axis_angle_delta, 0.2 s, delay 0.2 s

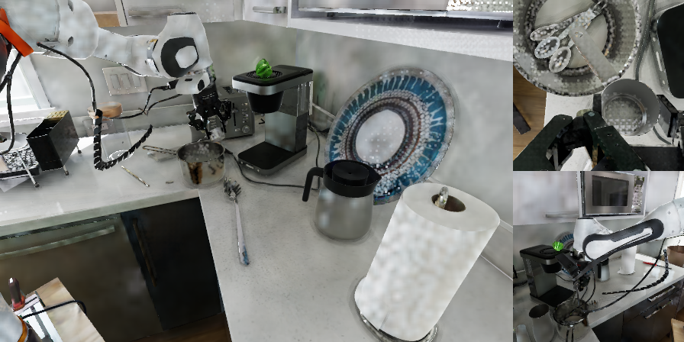R 663 92 192, 18 0 -98, 90 -41 17, 54. Camera 127 -544 548, 64 56 -52, 64 -77 -3

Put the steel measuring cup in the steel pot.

position: -0.9 3.5 -0.7; rotation: 0.28 0.94 0.20 3.4; gripper: 1.3
